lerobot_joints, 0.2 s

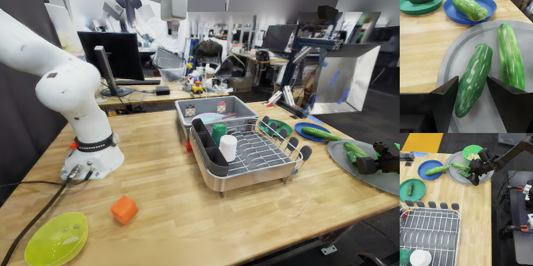R joints -36 109 44 19 -20 -19, 377 -202 36, 73 -11 -68, -15 -99 -1, 41. Camera 113 576 493, 79 -25 -56, -29 -96 2
{"j1.pos": -36.1, "j2.pos": 109.1, "j3.pos": 44.3, "j4.pos": 18.6, "j5.pos": -20.2, "j6.pos": -18.8, "grip.pos": 48}

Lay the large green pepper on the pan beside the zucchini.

{"j1.pos": -35.8, "j2.pos": 109.8, "j3.pos": 43.9, "j4.pos": 19.9, "j5.pos": -19.7, "j6.pos": -18.8, "grip.pos": 65}
